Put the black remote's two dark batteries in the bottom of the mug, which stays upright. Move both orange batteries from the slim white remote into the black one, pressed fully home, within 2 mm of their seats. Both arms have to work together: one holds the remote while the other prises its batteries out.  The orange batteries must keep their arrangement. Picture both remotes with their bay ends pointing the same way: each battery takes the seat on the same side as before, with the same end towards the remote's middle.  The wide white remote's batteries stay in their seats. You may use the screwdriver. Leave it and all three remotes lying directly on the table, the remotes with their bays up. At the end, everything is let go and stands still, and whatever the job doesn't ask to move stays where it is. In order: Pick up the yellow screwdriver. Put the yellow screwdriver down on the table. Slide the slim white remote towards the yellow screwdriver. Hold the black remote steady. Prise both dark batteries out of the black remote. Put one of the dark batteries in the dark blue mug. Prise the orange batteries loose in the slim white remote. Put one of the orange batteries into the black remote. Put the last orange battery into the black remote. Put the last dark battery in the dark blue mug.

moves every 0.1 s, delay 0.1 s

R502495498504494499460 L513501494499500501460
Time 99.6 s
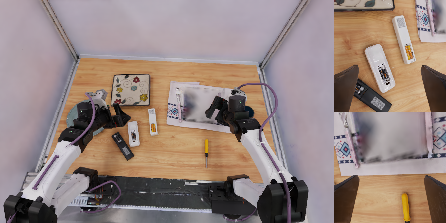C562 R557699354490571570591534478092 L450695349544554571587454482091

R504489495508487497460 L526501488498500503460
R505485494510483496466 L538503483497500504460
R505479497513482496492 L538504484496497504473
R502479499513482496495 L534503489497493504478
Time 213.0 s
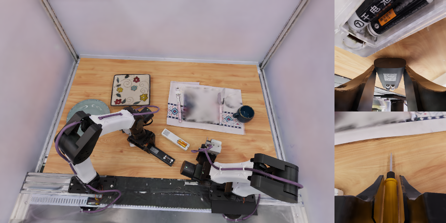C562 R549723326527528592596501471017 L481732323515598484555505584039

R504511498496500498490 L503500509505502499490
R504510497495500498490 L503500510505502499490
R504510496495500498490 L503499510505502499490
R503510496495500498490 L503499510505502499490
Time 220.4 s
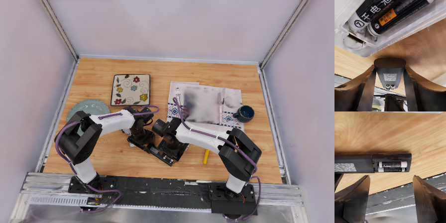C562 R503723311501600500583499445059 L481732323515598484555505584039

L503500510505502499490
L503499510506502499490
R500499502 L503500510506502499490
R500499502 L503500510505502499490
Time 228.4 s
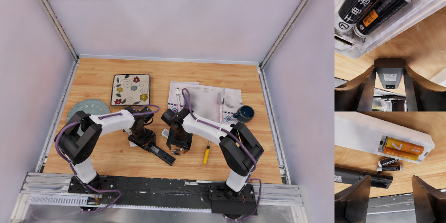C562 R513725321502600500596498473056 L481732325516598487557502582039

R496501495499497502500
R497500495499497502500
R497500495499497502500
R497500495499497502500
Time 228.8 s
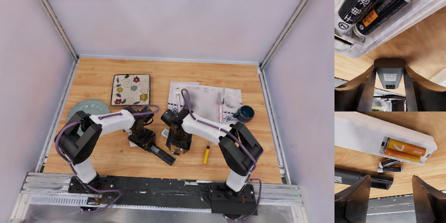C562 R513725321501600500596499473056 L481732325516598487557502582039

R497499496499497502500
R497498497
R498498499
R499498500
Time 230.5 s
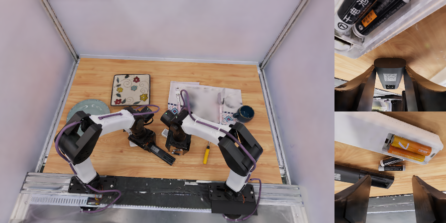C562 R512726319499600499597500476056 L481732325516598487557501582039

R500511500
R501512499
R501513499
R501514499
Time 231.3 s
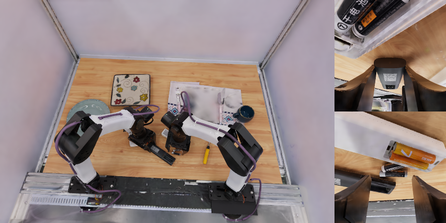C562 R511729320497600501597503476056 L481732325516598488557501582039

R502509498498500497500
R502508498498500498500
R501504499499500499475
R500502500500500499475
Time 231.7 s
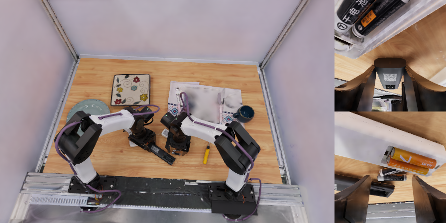C562 R512731320499600499597500476053 L481732325516598488557501582039

R501501499500500499482
R501501499500500499489
R501501499500500499489
R501501500500500499489
R501488500
R501476499
R511458507
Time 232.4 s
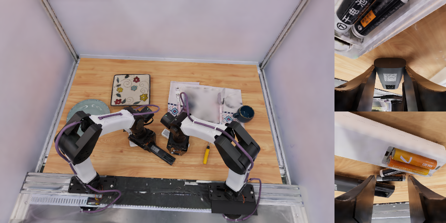C562 R512730319500600499597500476043 L481732325516598488557501582039

R520442515
R531441522502501502490
R540448525503502501490
R545460522
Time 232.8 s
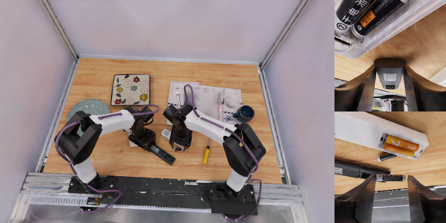C562 R516719323499600499597501476043 L481732325516598488557501582039

R533473514501500499490
R532475516
R534474519504500501490
R540471525505501501490
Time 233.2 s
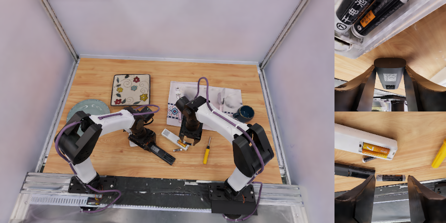C562 R526714327501600497596498474043 L481732325516598488557501582039

R532473521505501501490
R532475521505500501490
R533477521505500501490
R540477524505501501490
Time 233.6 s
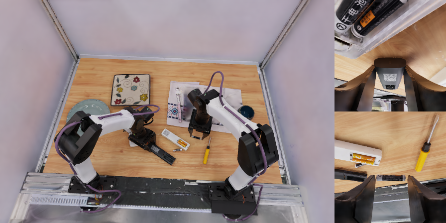C562 R536711333501600498596499471043 L481732325516598488557501582039

R534478521505501501490
R533479520505500500490
R534481520505499500490
R540481524505500500490
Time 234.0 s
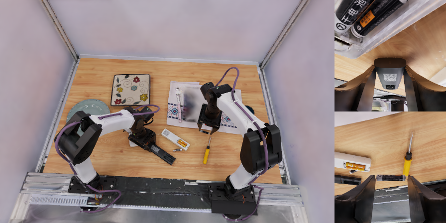C562 R546708339500600500595500468043 L482732325516598488557501582039

R535484521504501500490
R535487520503500499490
R535489520502500499490
R541489524
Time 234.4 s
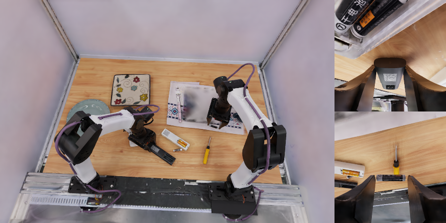C562 R556705345500600503594501466043 L482732325516598488557501582039

R535489520503501499490
R535490519503501499490
R535490519503500499490
R541490525504501499490
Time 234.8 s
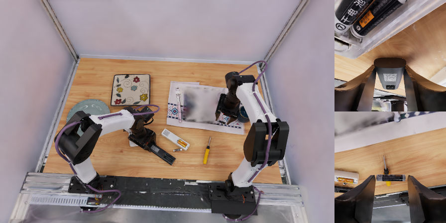C562 R566705350501600503593500464043 L481732326516598488557501582039

R536491520503501499490
R536492519503501499490
R536492520503500499490
R542492525504501499490
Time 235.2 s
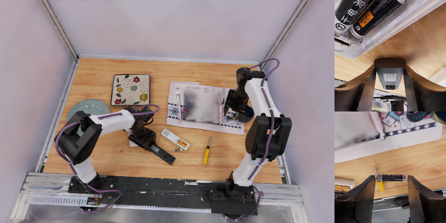C562 R576704356501600504592501462043 L481732326516598488557501582039

R535493518503501499490
R535495517503501499490
R532496516503500499490
R533496519504501499490
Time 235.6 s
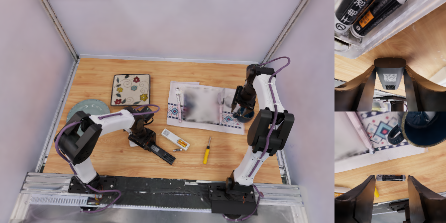C562 R586705362502600505592500460043 L481732326516598489556501583039

R533497517503502500490
R527495512503502500490
R520496510503501500490
R516497508503500500490
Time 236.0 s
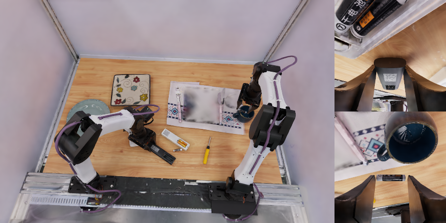C562 R594707366502600505591500459043 L481732326516598489556501583039

R514498508503500500490
R515498508504501500490
R515497509504501500490
R515497510505501500490
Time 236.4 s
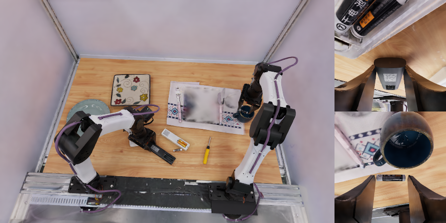C562 R596709366502600504591500459043 L481732326516598489556501583039

R515497511505501500490
R514497511505501500490
R512495510505501499490
R510493510506501499490
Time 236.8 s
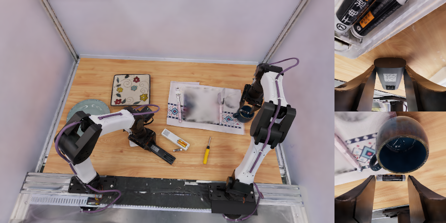C562 R598711367502600504591500459043 L481732326516598489556501583039

R508491509506501499490
R508491508505501500490
R508491507505501500490
R508491507505501500490
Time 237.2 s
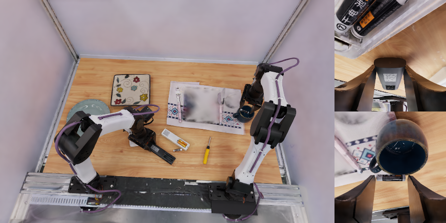C562 R598711368502600505591500458043 L481732326516598489556501583039

R507492506504501500490
R505494504503501500490
R502496503
R500498501
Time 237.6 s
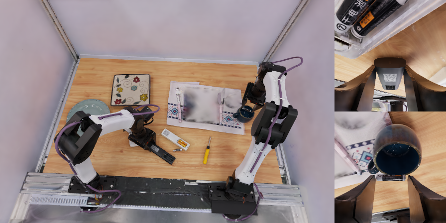C562 R600709369503600507590500457043 L481732326516598489556501583039

R499498500
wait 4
R504506497501501500490
R508513495501502500490
R508513494
R505514494
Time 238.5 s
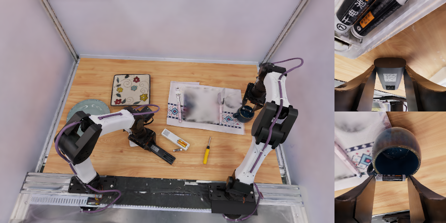C562 R601711369503600508590501456043 L481732326516598489556501583039

R502512498
R499513499
R499513499
R499511499
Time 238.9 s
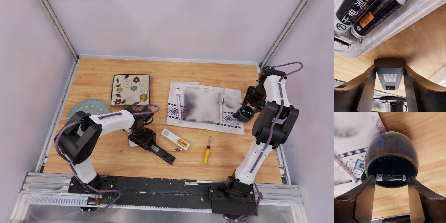C562 R603715369503600508590501455043 L481732326516598489556501583039

R499509498
R498509497
R498511497
R498513496
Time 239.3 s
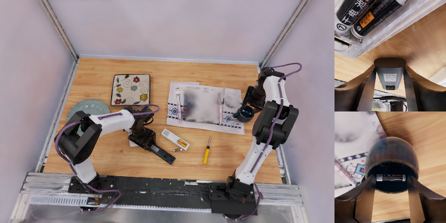C562 R603717370503599510590501456043 L481732326516598489556501583039

R498514495
R498511495
R498509495
R498508495
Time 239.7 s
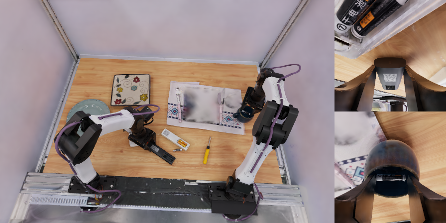C562 R603719370504599511590501456043 L481732326515598489556501583039

R497508494
R497508494497500501490
R497507494
R498505497
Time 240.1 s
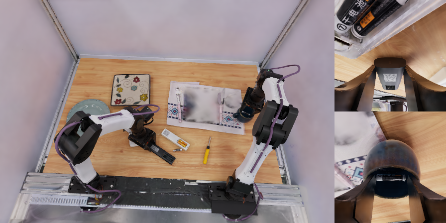C562 R603720369503599510590501456043 L481732326515598489556501583039

R499503498
R499502499
R499502499
R499502499
R499502499
R499502499
R499502499
R499502499
hold
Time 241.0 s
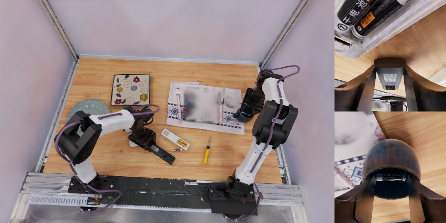C562 R603720369503600509590501456043 L481732326515598489556501583039

hold
hold
hold
R500500499500500500514
R500500499500500500505
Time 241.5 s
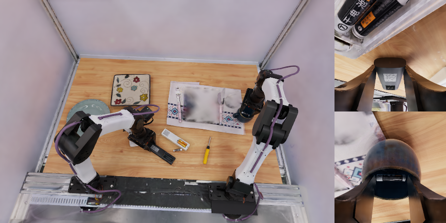C562 R603721368503600509590501456044 L481732326515598489556501583039

hold
hold
hold
hold
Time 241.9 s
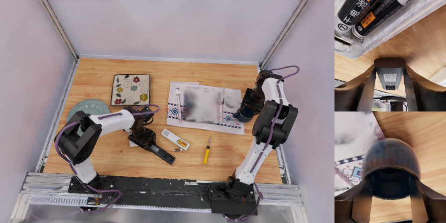C562 R603721368503600508590501456048 L481732326515598489556501583039

R500494501
R500489501
R500482500
R500476500
R500467501
R500460501
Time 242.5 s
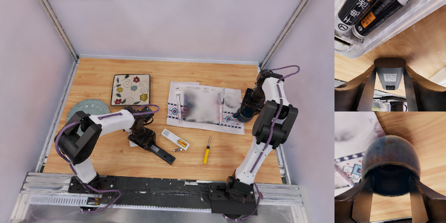C562 R602719368502600507590501456047 L481732326515598489556501583039

R484452493501501499500
R468447485501502499500
R457453478500503500500
R451458477501503499500
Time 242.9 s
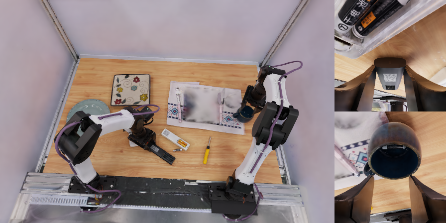C562 R599711366502600506589501455047 L481732326515598489556501583039

R453470474500504500500
R468482480500505500500
R469487481500505500512
R467488483501505499512
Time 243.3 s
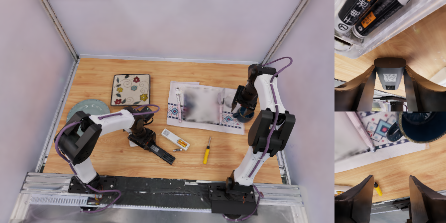C562 R585704360501600504589501455049 L481732326515598489556501583039

R460487480501505499509
R468485487503504499500
R469486487503505499500
R469490485503506499500
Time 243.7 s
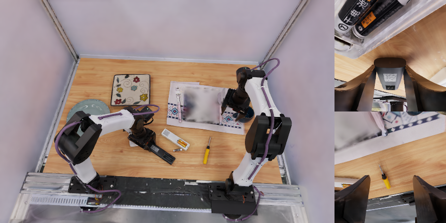C562 R573703355500600502589501454059 L481732326515598489556501583039

R462492481502506499500
R468491487503504499500
R469491489504505499500
R470494489504506499500
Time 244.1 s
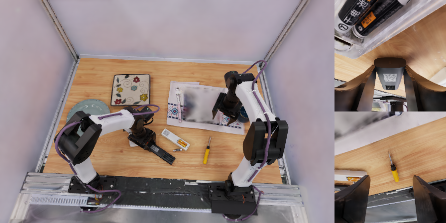C562 R562703349500600500588500452059 L481732326515598489556501583039

R463496484503506499500
R469494489504504499500
R469495490504505499500
R470497489504506500500
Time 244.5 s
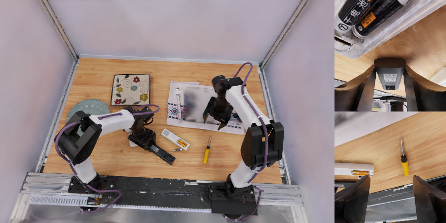C562 R552705344500600498587499451059 L481732326515598489556501583039

R464500486503506500500
R470498489504504500500
R469499491504505500500
R468501490504506501500
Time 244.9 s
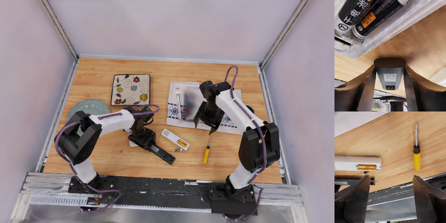C562 R542707339501600497586498449059 L481732326515598489556501583039

R462504487504506501500
R469502490504505501500
R470505492504506501500
R473508493504506502500
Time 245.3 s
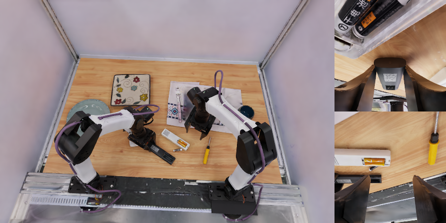C562 R532710334501600497585497448059 L481732326515598489556501583039

R472512492503506501500
R473512492502504501500
R479507498502504501500
R486510500502504501500
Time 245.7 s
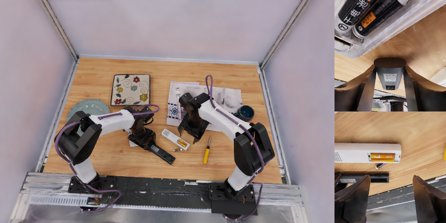C562 R524714331500600498584499446059 L481732326515598489556501583039

R491512500501504501500
R493512499501503500500
R492510501
R491509501
